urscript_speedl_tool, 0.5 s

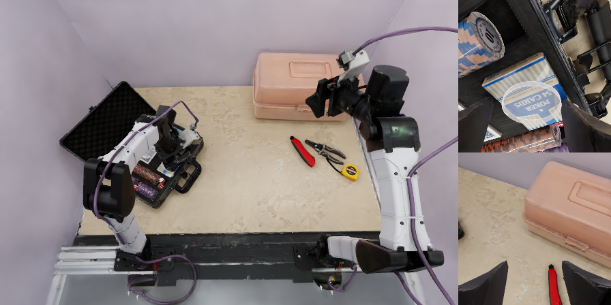R 241 531 461, -40 37 84, 90 1 43, 61. L -238 854 424, 13 99 9, 51 1 -86, 75. Camera 925, -1 88 47, 100 1 0

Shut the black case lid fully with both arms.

speedl(in_tool([-0.060, -0.110, 0.023, 0.16, 0.01, -0.07]), a=5) # right
rq_move(85) # right
speedl(in_tool([0.007, -0.011, -0.107, 0.01, 0.01, -0.02]), a=5) # left
rq_move(40) # left
